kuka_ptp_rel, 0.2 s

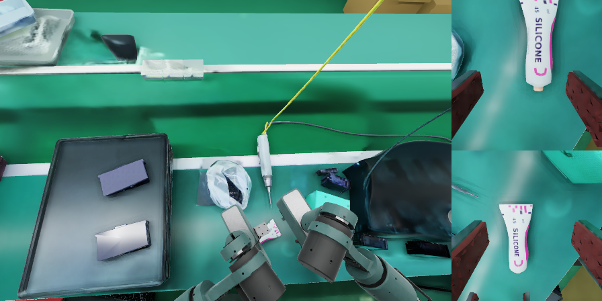R joints 154 -112 48 61 30 -121 -60, 448 -130 132, 3 -6 -100, -91 -42 0, 55. L joints -118 -126 137 -75 -1 105 8, 436 -20 100, 11 -23 -97, -90 -43 0, 57. Camera 396 74 759, 42 -5 -91, -5 -100 4

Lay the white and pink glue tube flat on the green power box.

R: PTP_REL {A1 -0.93, A2 -3.58, A3 -3.28, A4 -6.41, A5 -1.53, A6 5.01, A7 1.34}
R: GRIP(55.0)
L: PTP_REL {A1 0.48, A2 4.22, A3 -1.75, A4 -12.71, A5 -1.76, A6 9.43, A7 2.00}
L: GRIP(57.9)
